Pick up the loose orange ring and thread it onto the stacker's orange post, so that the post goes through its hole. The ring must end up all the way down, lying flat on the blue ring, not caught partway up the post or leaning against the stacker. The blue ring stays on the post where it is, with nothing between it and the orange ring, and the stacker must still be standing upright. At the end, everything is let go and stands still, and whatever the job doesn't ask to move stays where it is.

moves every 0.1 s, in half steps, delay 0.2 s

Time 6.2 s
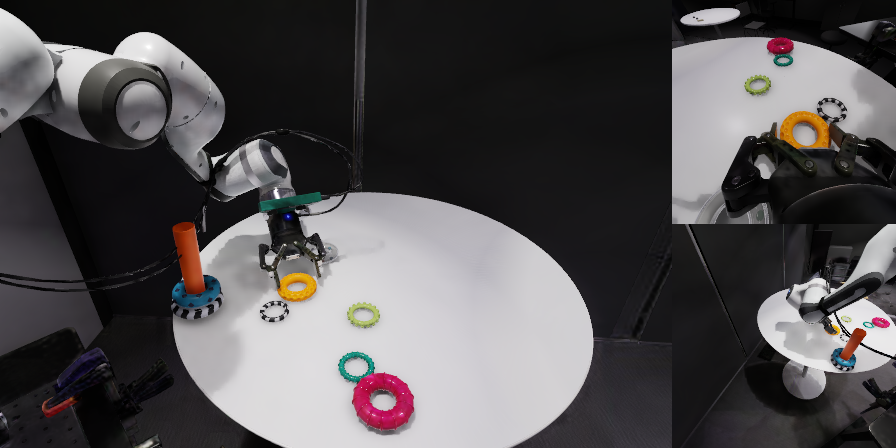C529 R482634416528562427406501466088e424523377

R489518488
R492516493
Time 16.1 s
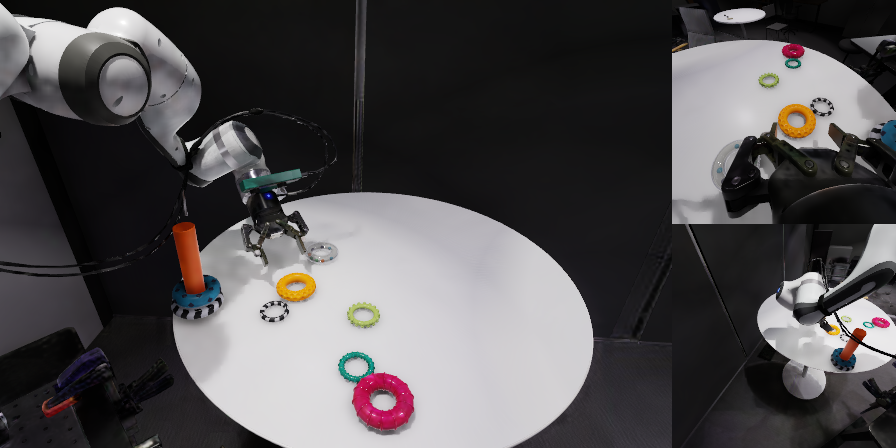C529 R475625426540561432414500449088e418516378

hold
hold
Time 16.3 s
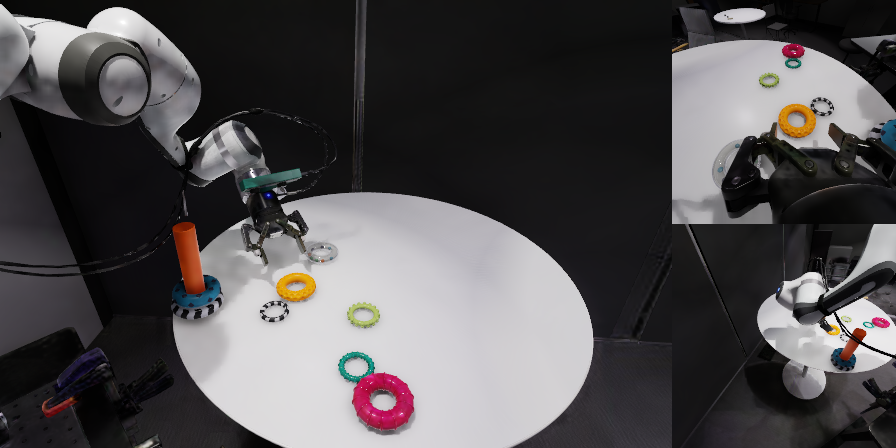C529 R475625426540562432414500449088e418516378

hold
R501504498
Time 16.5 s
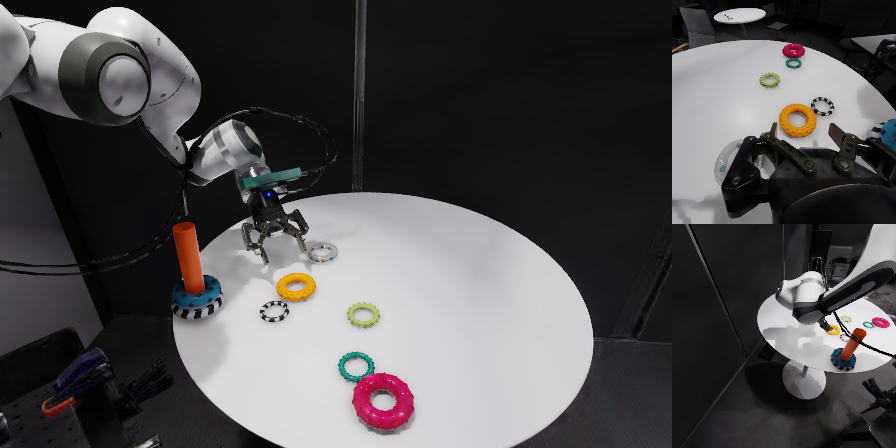C529 R475624427540562433414501449088e418516378

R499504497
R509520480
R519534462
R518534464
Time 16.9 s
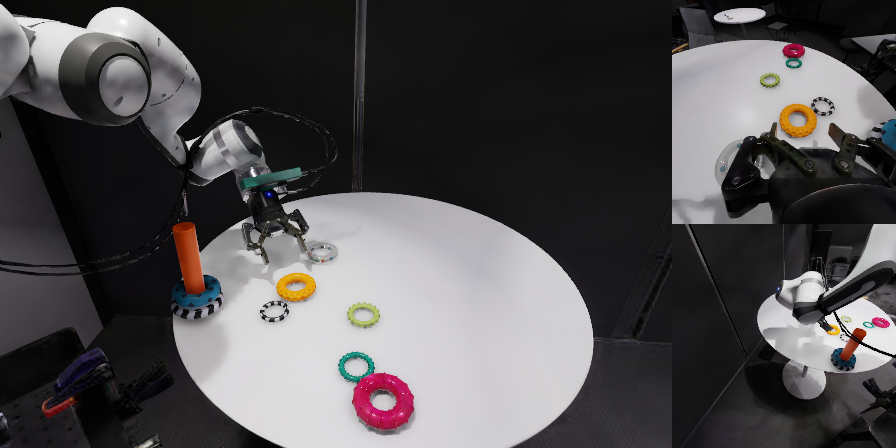C529 R475625427540562432414501449088e418516378

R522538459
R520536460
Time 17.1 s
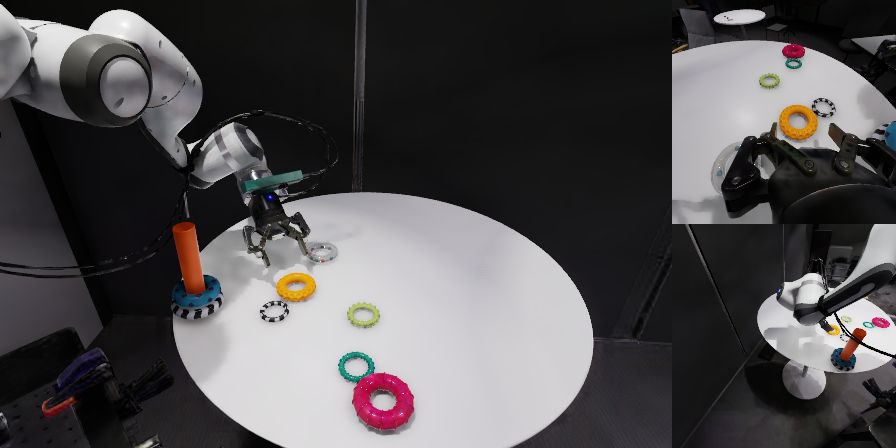C529 R477626425540561432414500449088e418517378

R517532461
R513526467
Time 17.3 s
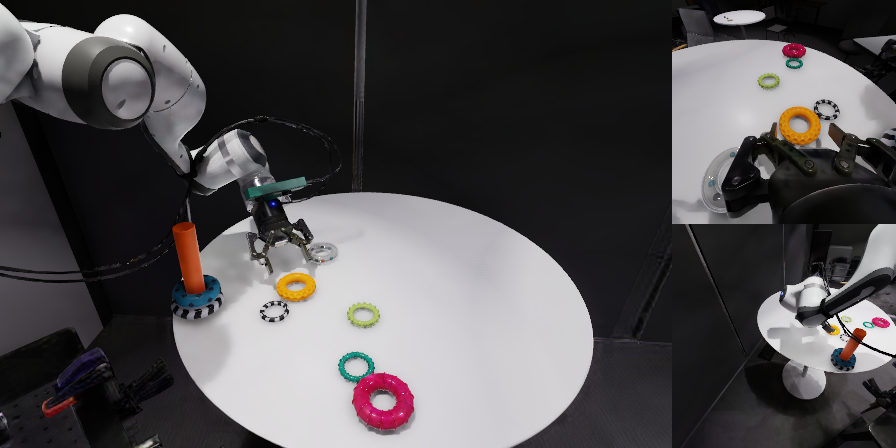C529 R478629422540560431414500449088e419517378

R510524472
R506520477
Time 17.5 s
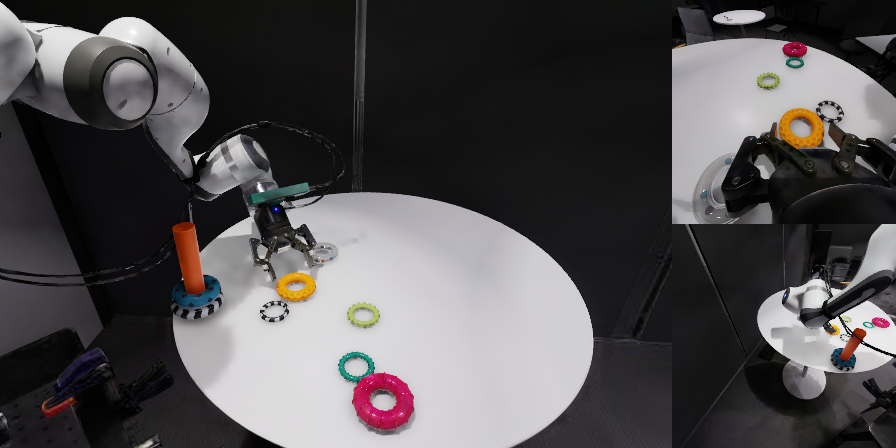C529 R480631420540560431414500449088e421518377

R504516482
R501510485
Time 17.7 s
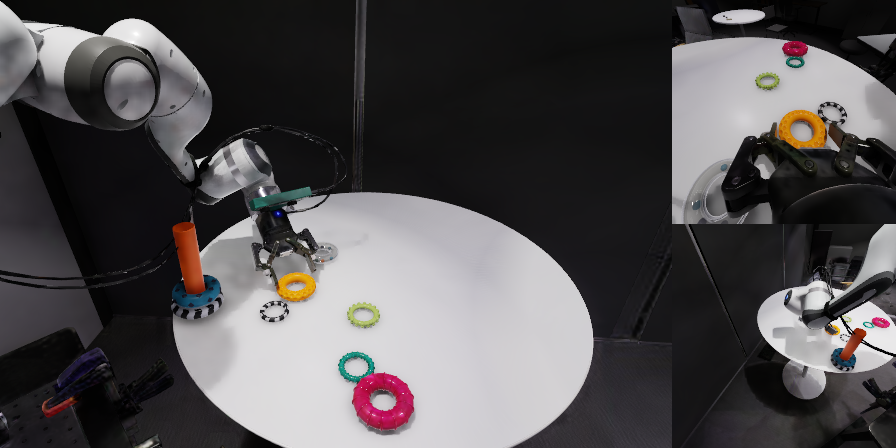C529 R481633418540560431414499449088e421518377

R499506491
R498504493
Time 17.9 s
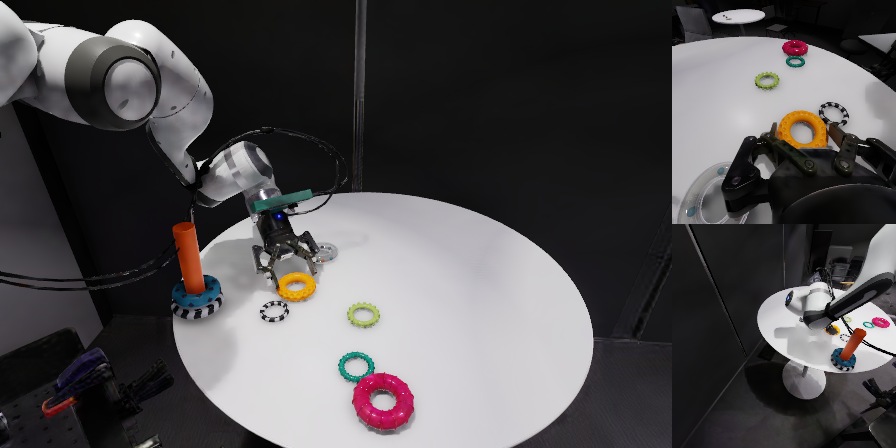C529 R481634417540560431414499449088e422518377

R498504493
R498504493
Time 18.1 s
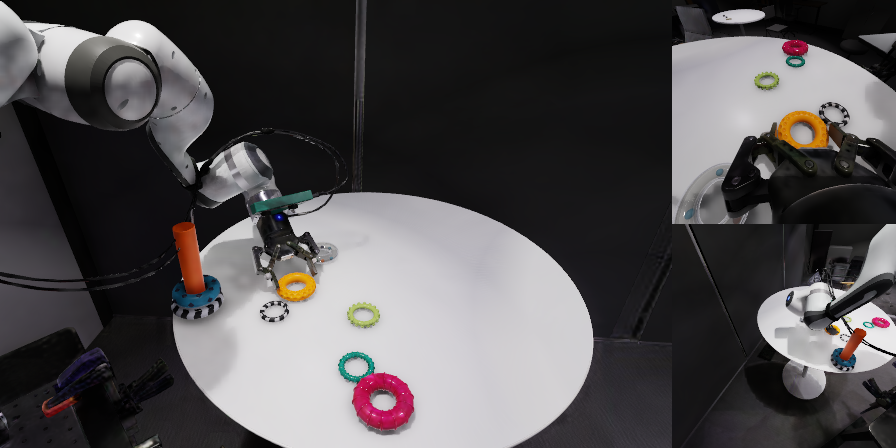C529 R482634417540560431414499449088e422518376

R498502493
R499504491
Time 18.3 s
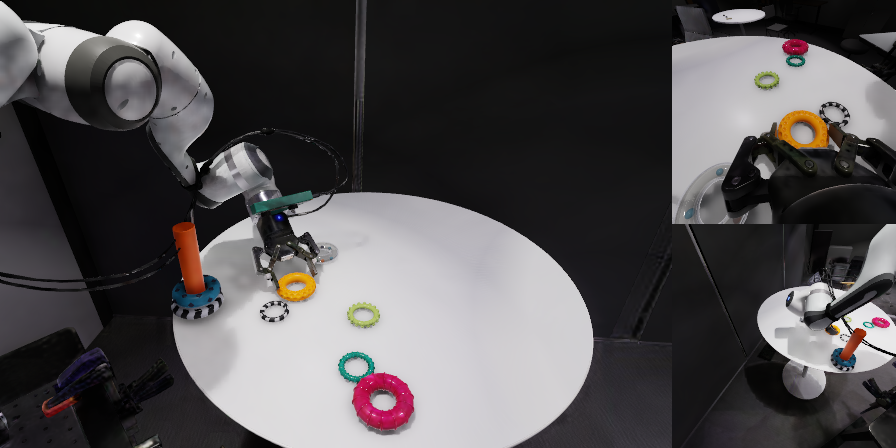C529 R482635417540561431414500449088e422518376

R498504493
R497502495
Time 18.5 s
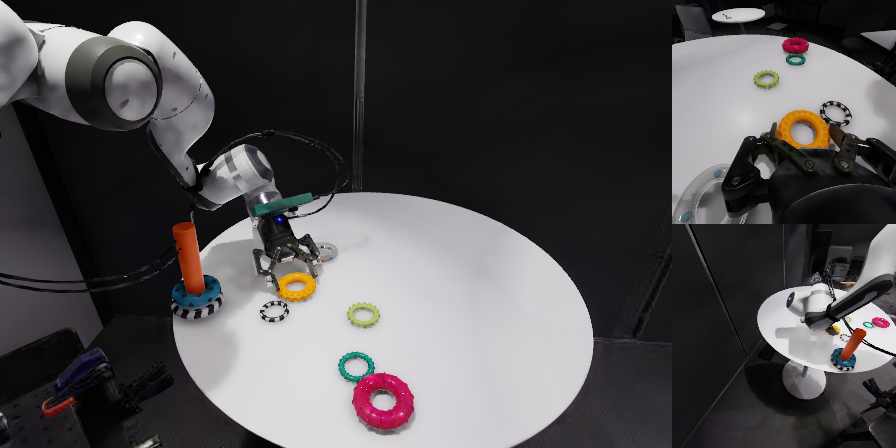C529 R482635416540561432414500449088e422517376

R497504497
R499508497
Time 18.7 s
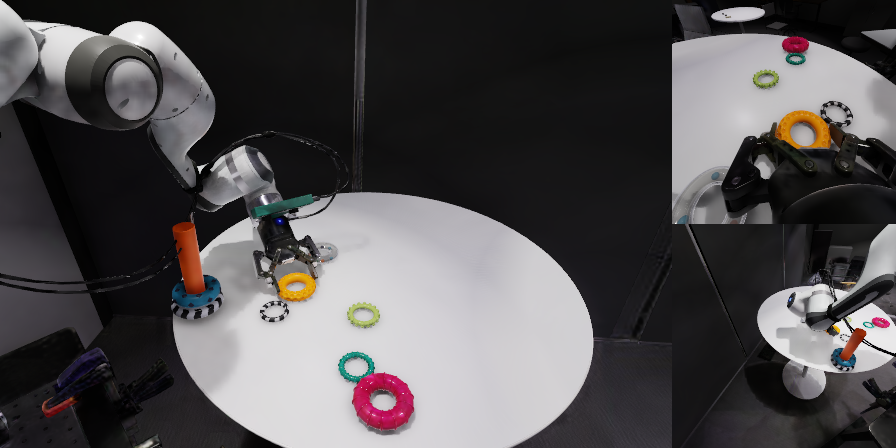C529 R482636415540561432414500449088e422517376

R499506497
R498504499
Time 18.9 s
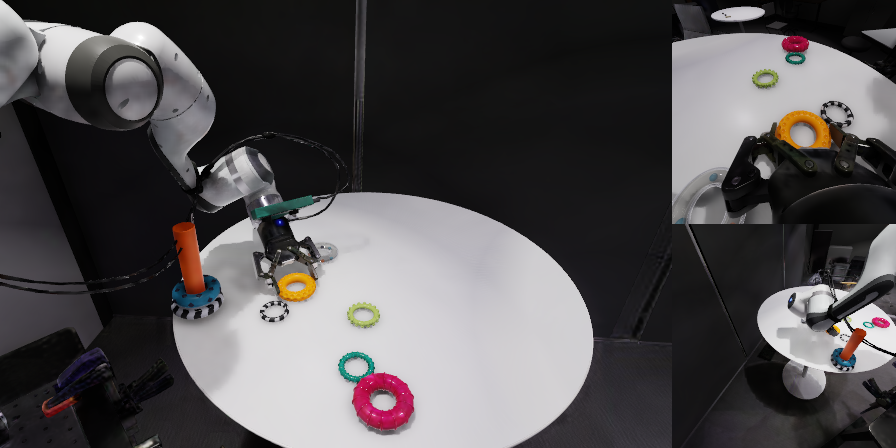C529 R482637415540561432414500449088e423517376

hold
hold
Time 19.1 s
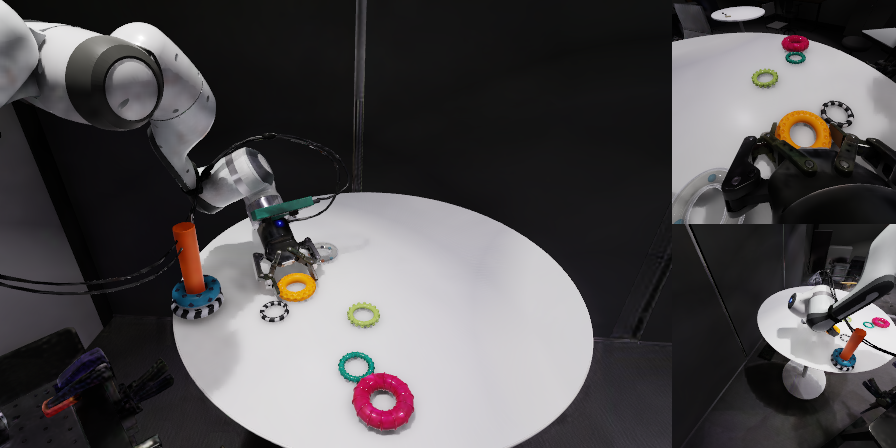C529 R482637415540561432414500449088e423517376

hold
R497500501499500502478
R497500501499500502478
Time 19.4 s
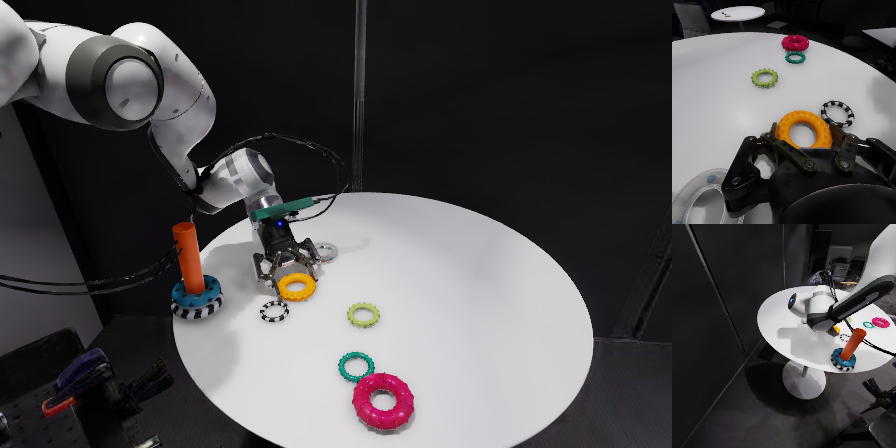C529 R482637415540561432414500449088e423517376

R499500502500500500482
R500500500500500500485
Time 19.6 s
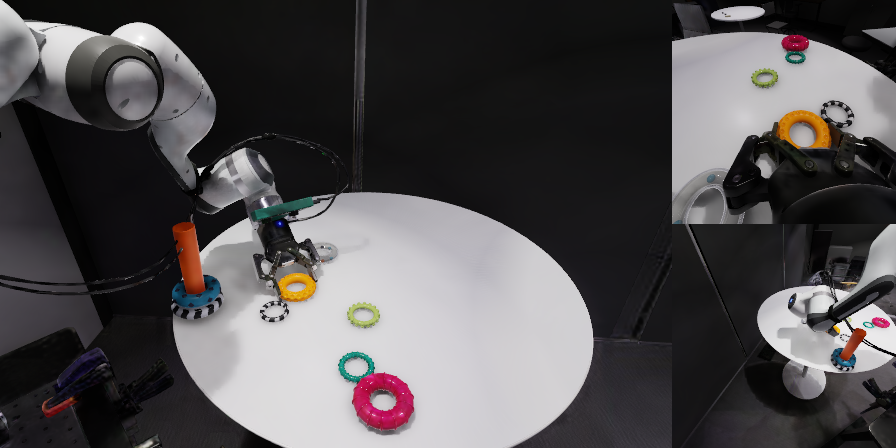C529 R482637415540561432414500449083e423517376

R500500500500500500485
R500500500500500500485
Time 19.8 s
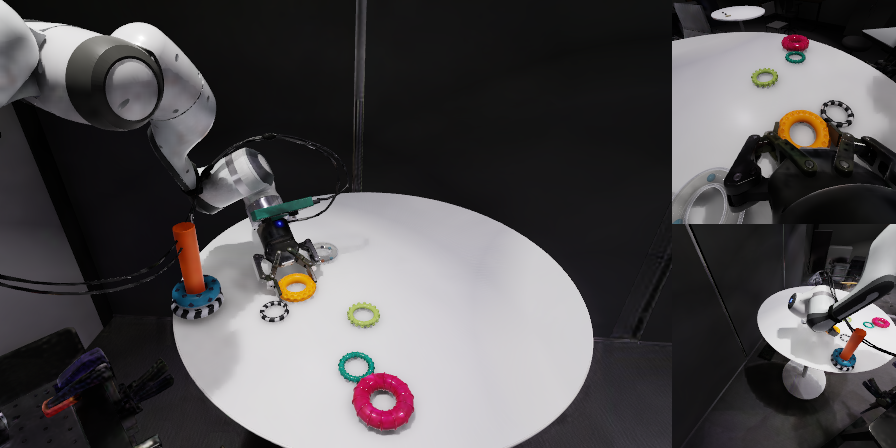C529 R482637415540562432414500449081e423517376

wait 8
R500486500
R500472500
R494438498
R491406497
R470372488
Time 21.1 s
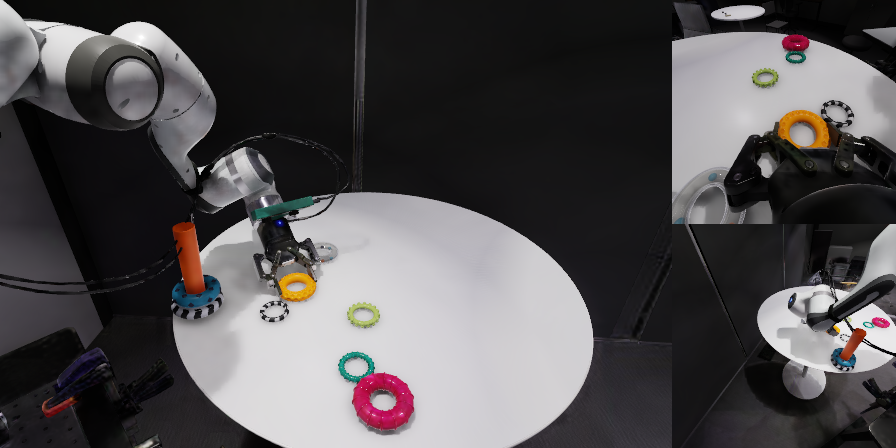C529 R482636415540562432414500449081e423517376

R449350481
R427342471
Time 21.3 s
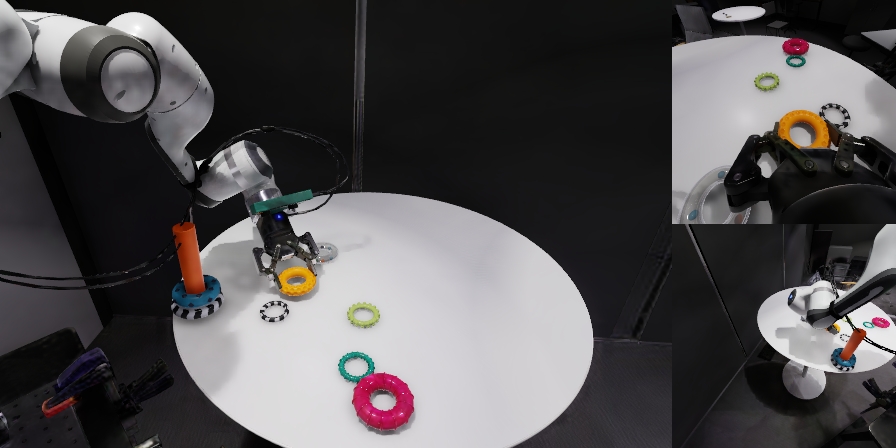C529 R482631416541562433414501449081e422513375

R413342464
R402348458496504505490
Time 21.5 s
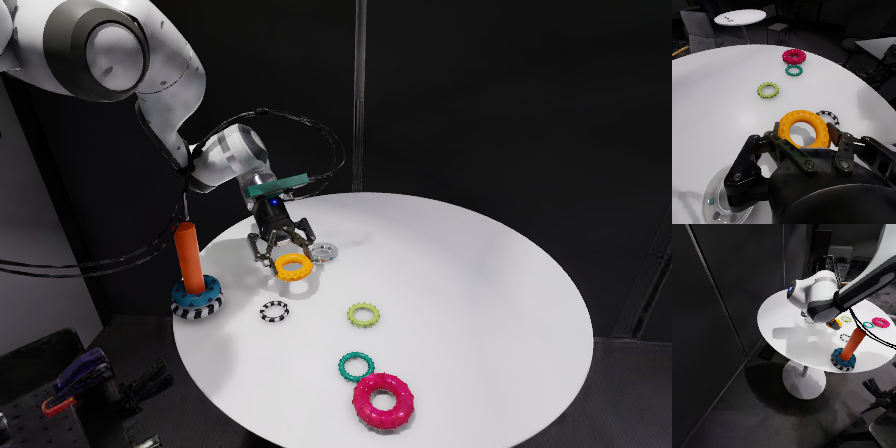C529 R480622417542562433414502449081e421506373

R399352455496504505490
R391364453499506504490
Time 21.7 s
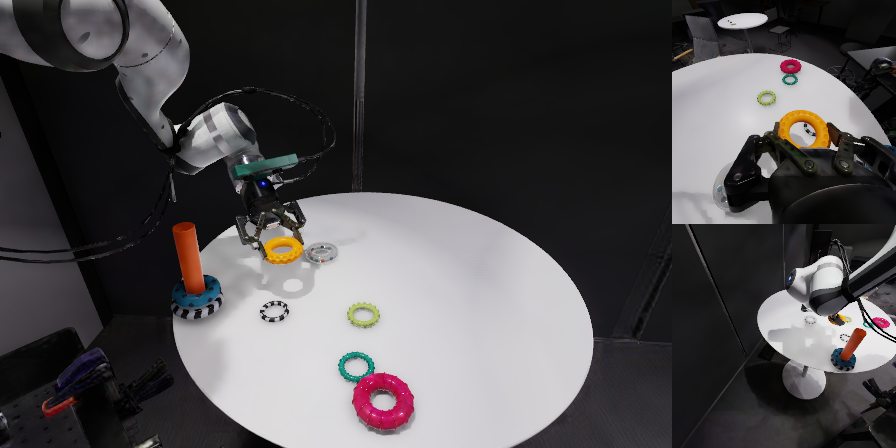C529 R474610416542561433415502448081e418497369

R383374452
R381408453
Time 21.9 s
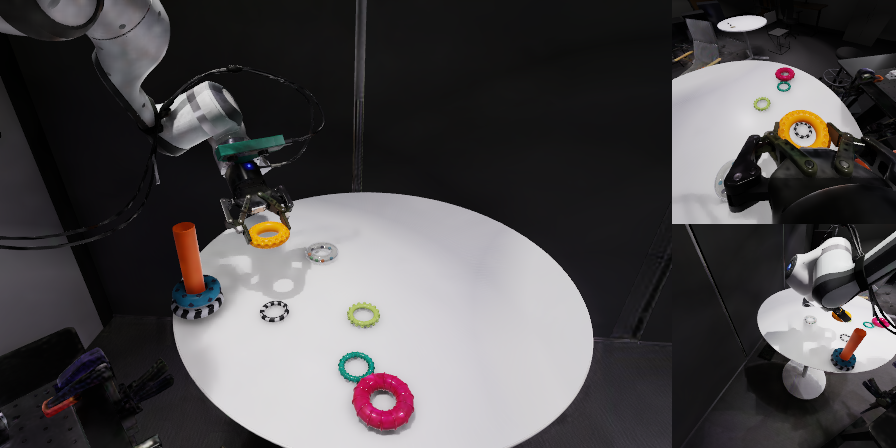C529 R468600414542561433415501448081e415490366

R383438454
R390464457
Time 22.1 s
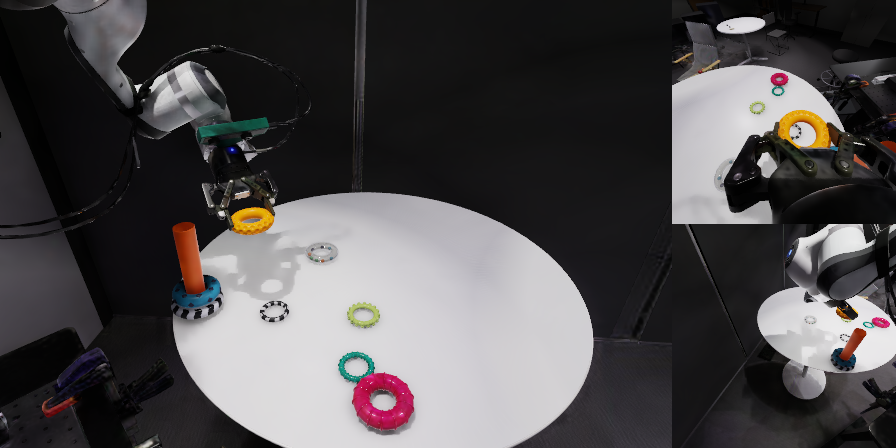C529 R461591412542561433415501448081e411483362

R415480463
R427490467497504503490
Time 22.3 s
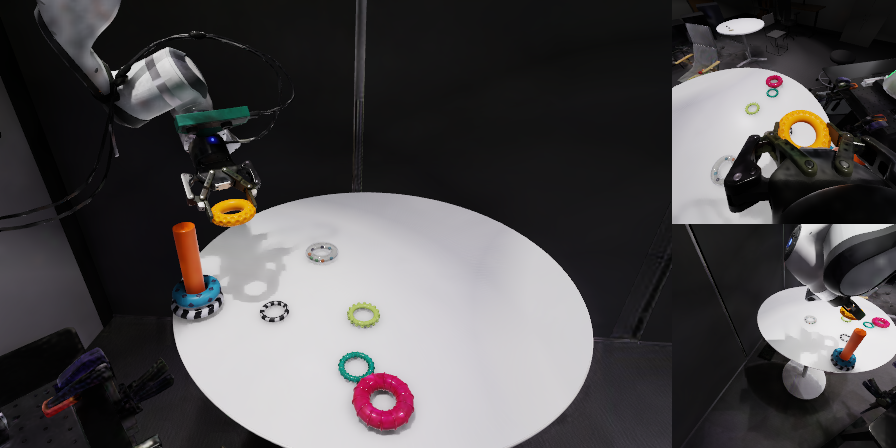C529 R453587410542561433415502448081e407478359

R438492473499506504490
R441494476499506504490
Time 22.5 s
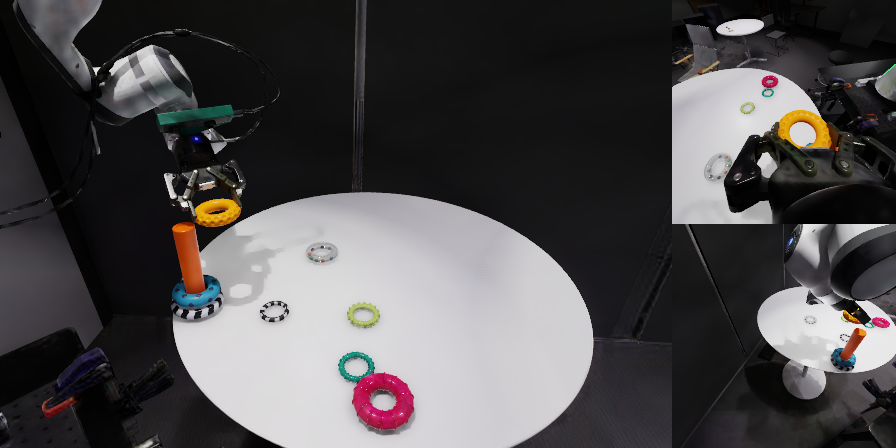C529 R447586408543561433415502447081e405476357

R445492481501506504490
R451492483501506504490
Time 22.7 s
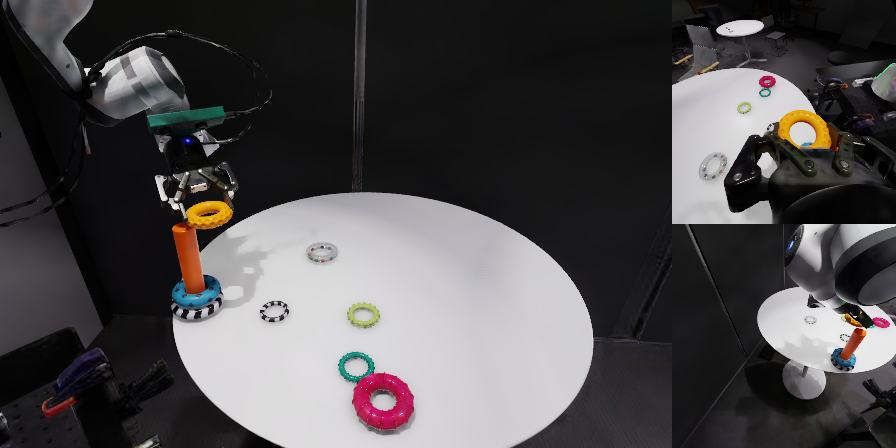C529 R443586407543561433415502447081e404475357

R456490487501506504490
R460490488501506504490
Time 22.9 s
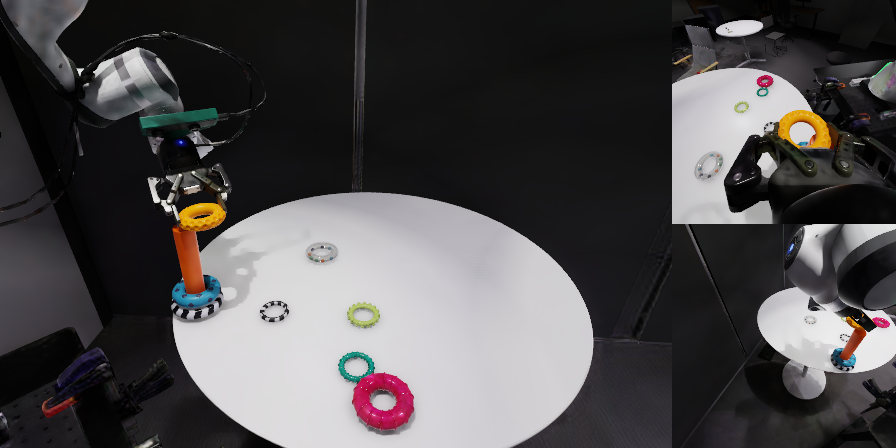C529 R440587406543560433415501447081e403475356

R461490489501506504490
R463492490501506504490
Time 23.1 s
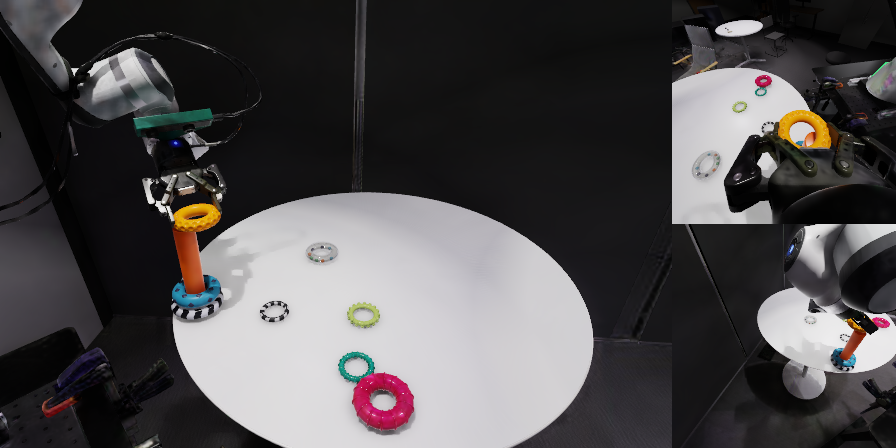C529 R438587405543560433415501447081e402474356

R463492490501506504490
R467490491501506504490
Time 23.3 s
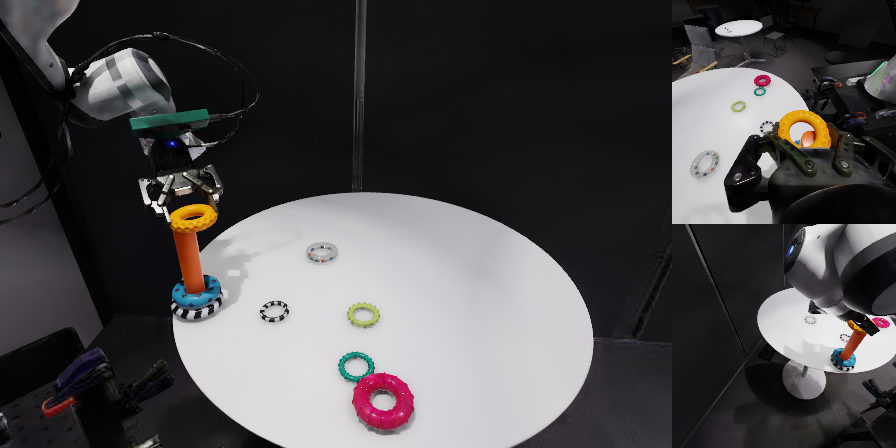C529 R437587405543560433415501447081e402474356

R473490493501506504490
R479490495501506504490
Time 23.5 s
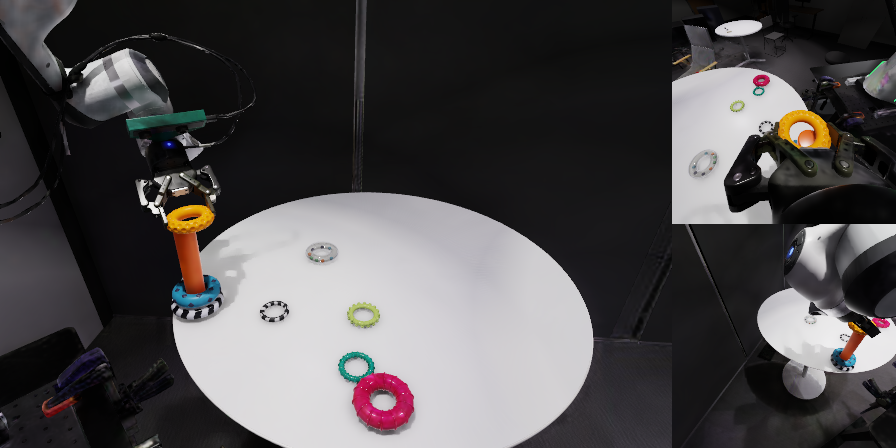C529 R435587404543560433415501447081e402474356

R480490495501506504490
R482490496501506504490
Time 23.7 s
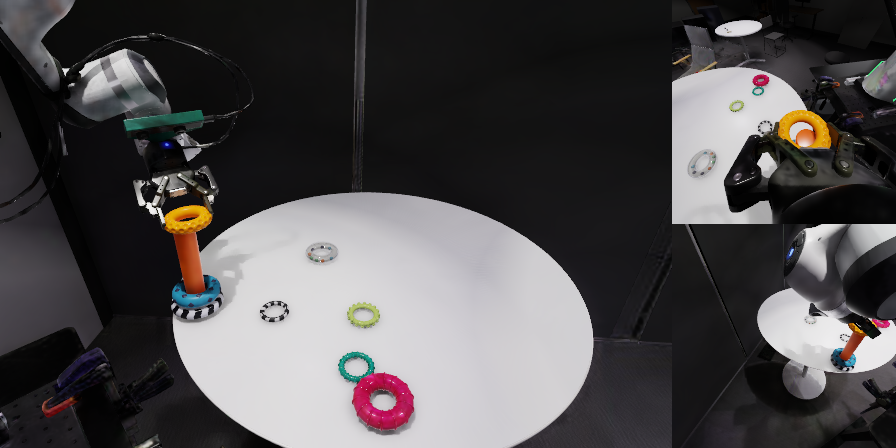C529 R435587404543560433415502447081e401474355

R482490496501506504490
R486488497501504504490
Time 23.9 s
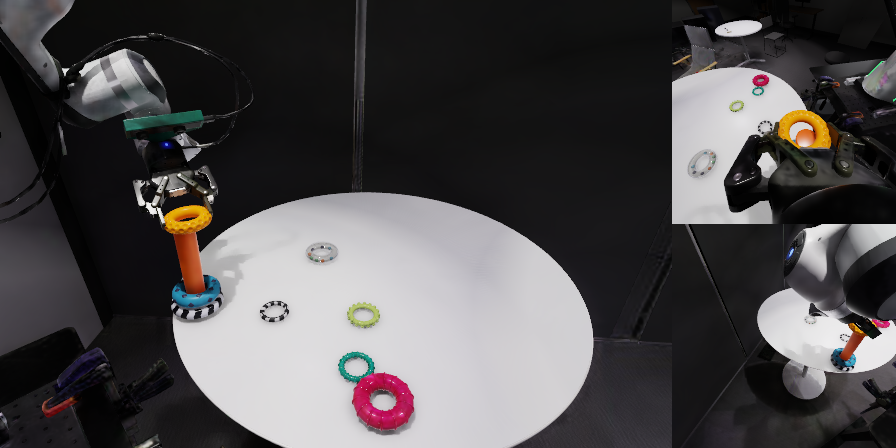C529 R434587404543560433415501447081e401474355

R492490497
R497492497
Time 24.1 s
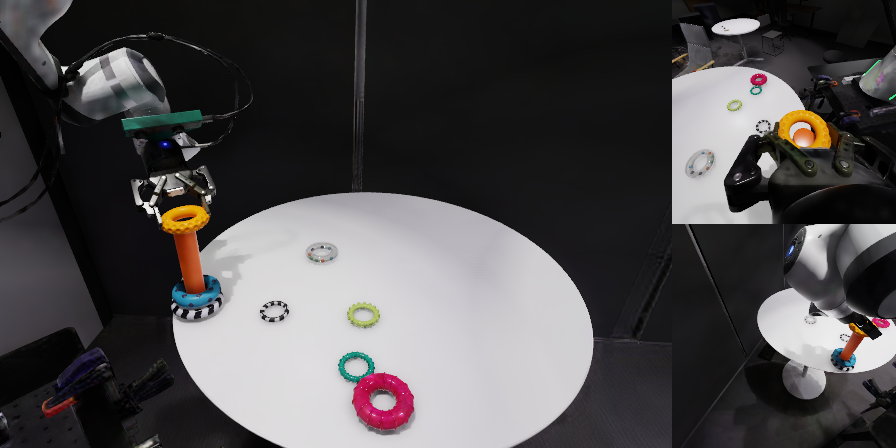C529 R433587404541561432414501449081e401473355

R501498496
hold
